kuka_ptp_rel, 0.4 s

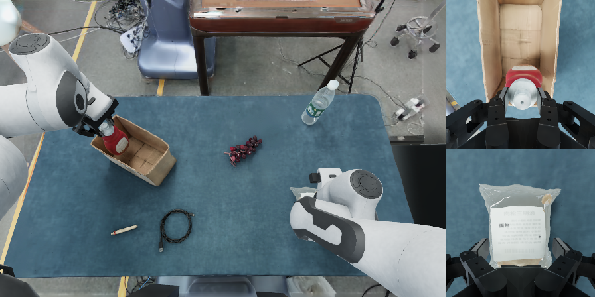R joints -10 8 1 -155 1 163 -59, 398 -316 54, -1 1 -100, 7 -100 -1, 85. L joints -22 13 34 -116 -6 127 86, 574 368 231, 0 4 -100, -90 43 2, 36. Camera 252 -17 883, 39 2 -92, 6 -100 0

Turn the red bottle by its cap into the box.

R: PTP_REL {A1 0.30, A2 3.39, A3 -0.48, A4 0.25, A5 -0.46, A6 3.60, A7 0.82}
L: PTP_REL {A1 1.50, A2 3.44, A3 -1.77, A4 -1.53, A5 -2.63, A6 4.58, A7 1.55}
L: GRIP(0.0)
